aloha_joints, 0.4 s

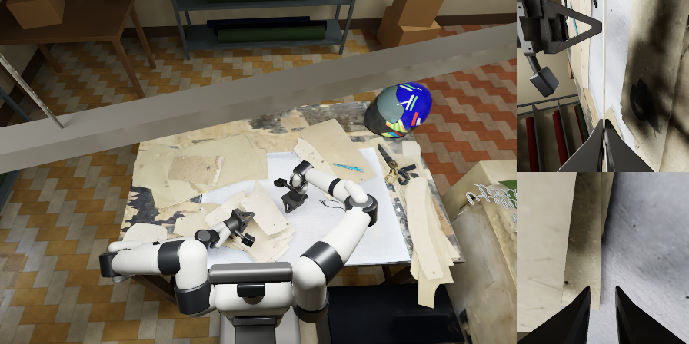R joints -74 40 -84 -84 76 63 -26, 378 -151 65, -22 26 -94, 60 -72 -34, 21. L joints -36 68 -81 -132 -53 13 4, 342 7 110, 56 -74 -38, -22 31 -93, 2. Camera -160 -24 1204, 54 0 -84, -4 -100 -2
[-0.626, 1.184, -1.412, -2.307, -0.918, 0.231, 0.069, 0.02, -1.289, 0.696, -1.458, -1.473, 1.324, 1.108, -0.447, 0.23]

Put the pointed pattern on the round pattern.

[-0.633, 1.190, -1.416, -2.315, -0.911, 0.218, 0.065, 0.00, -1.289, 0.696, -1.458, -1.473, 1.324, 1.108, -0.447, 0.25]
